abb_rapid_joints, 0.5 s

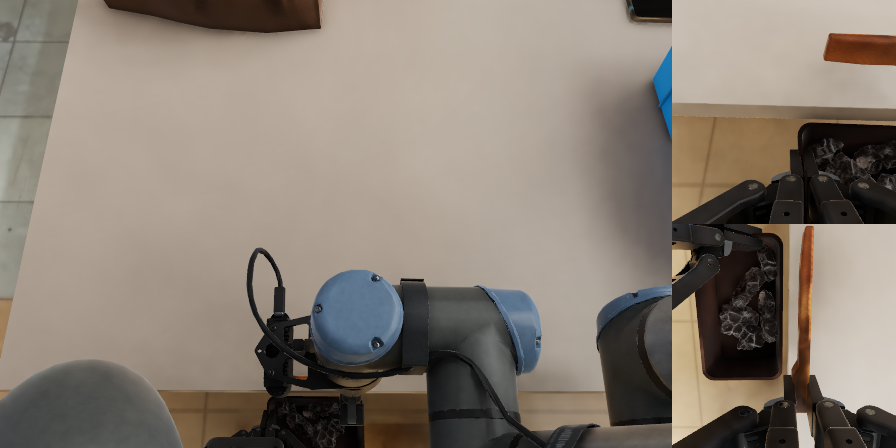R joints -1 -84 -140 -46 90 -2, 139 -15 50, 0 0 -100, 100 0 0, 9. L joints -170 -121 -163 26 133 -78, 94 94 -20, 71 -4 -71, 0 -100 6, 3. Camera 1 -1 854, 40 1 -92, 0 -100 0
T_ROB_R: MoveAbsJ [-1.3,-83.9,-139.8,-46.2,90.2,-2.0], vmax, fine, tool0;
T_ROB_R: g_MoveTo 9.4;
T_ROB_L: MoveAbsJ [-170.1,-121.0,-162.5,26.3,133.5,-77.7], vmax, fine, tool0;
T_ROB_L: g_MoveTo 3.1;

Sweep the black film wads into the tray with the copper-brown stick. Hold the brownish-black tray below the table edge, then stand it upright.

T_ROB_R: MoveAbsJ [-21.3,-88.8,-135.6,-45.8,90.3,-22.0], vmax, fine, tool0;
T_ROB_R: g_MoveTo 0.0;
T_ROB_L: MoveAbsJ [-170.5,-91.2,-159.2,-7.1,133.6,-78.1], vmax, fine, tool0;
T_ROB_L: g_MoveTo 0.2;
